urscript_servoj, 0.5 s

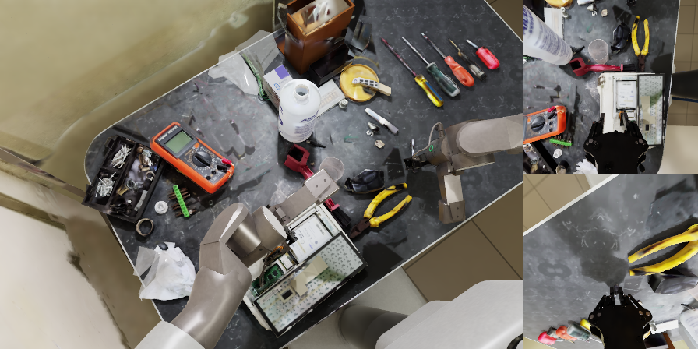R joints 93 65 -125 -121 -28 -3 62, 314 -258 20, 14 -6 -99, 41 91 0, 11. L joints -112 46 125 -116 -66 45 -28, 349 101 121, 3 -30 -95, -100 -9 0, 43. Camera 261 194 985, 23 -13 -97, -53 -85 -1
servoj([1.6239, 1.1289, -2.1838, -2.1067, -0.4812, -0.0530, 1.0883]) # right
rq_move(216) # right
servoj([-1.9521, 0.8013, 2.1748, -2.0332, -1.1533, 0.7818, -0.4867]) # left
rq_move(99) # left

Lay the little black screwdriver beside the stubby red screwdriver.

servoj([1.7682, 1.3032, -2.1450, -2.1087, -0.4404, -0.2997, 1.1633]) # right
rq_move(255) # right
rq_move(97) # left
